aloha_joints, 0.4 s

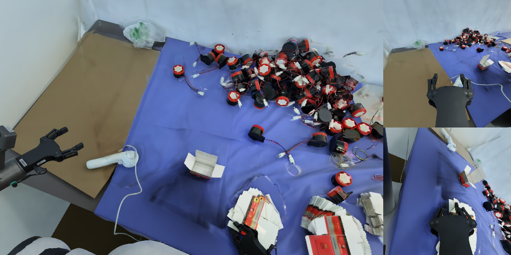R joints -49 10 12 -124 -33 -40 50, 212 -102 25, 48 77 -42, 76 -12 64, 25. L joints 49 19 -72 -120 -39 23 -67, 260 447 226, 89 -34 -29, -36 -93 -1, 72. Camera 115 14 807, 45 16 -88, 34 -94 0
[0.858, 0.325, -1.249, -2.089, -0.673, 0.396, -1.162, 1.00, -0.855, 0.179, 0.209, -2.165, -0.574, -0.695, 0.866, 0.34]

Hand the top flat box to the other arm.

[0.858, 0.325, -1.249, -2.089, -0.673, 0.396, -1.162, 1.00, -0.816, 0.197, 0.204, -2.147, -0.553, -0.677, 0.885, 0.00]
